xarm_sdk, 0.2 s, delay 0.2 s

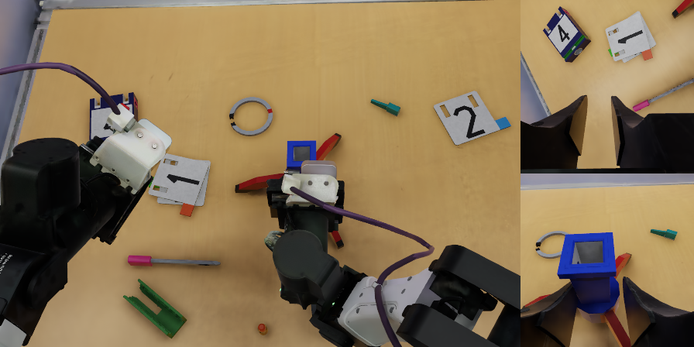R 371 30 85, 100 0 -3, 0 -100 -3, 48. L 297 268 190, 75 -12 -64, -46 -80 -39, 28. Camera 2 -2 854, 43 12 -90, 6 -99 -10
right.set_servo_cartesian([370.5, 29.8, 84.9, -140.6, -87.5, -39.5])
right.set_gripper_position(477)
left.set_servo_cartesian([296.8, 268.3, 190.4, -149.1, -41.3, -51.4])
left.set_gripper_position(276)

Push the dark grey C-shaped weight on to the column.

right.set_servo_cartesian([298.7, 22.8, 73.8, -182.5, -83.1, 4.4])
right.set_gripper_position(850)
left.set_servo_cartesian([296.8, 268.3, 190.4, -149.0, -41.3, -51.6])
left.set_gripper_position(288)
